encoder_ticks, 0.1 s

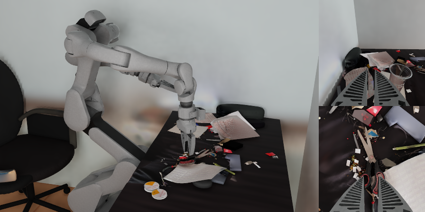R joints 18 -30 -105 -72 71 -68 22, 565 -154 64, 4 8 -100, 78 -63 -2, 36. L joints 141 -4 -11 -163 -9 26 1, 353 309 208, 91 12 -40, 13 -99 0, 17. Camera 967 -1665 860, -32 88 -34, 94 34 0
2256,1709,850,1227,2859,1279,2304,36,3649,2003,1927,188,1945,2345,2058,17

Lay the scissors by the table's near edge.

2267,1756,823,1284,2829,1270,2352,32,3649,2003,1927,188,1945,2345,2058,18
